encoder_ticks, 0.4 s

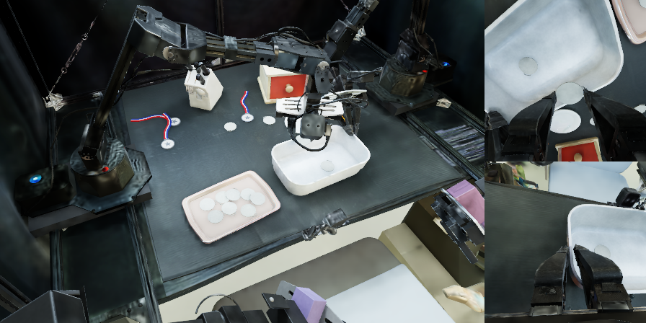R joints -10 12 46 71 65 -160, -144 -167 72, -86 8 -51, -3 98 20, 5. L joints -16 33 -20 0 78 101, -129 -18 99, 1 2 -100, 47 88 3, 36. Camera -635 377 680, 62 -28 -73, -41 -91 0
1939,2188,2573,2854,2785,226,5,1862,2423,1824,2050,2938,3196,36

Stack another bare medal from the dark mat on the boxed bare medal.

1939,2188,2573,2853,2785,226,1,1836,2638,1548,2048,2977,3178,25
